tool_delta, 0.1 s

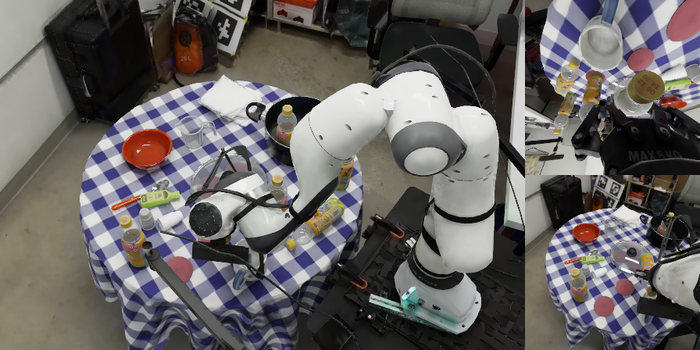R -87 1109 713, 7 84 54, -99 0 13, 59. Camera 1276, 0 79 61, 100 0 0

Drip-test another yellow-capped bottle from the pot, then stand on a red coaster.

R516536477505537511460
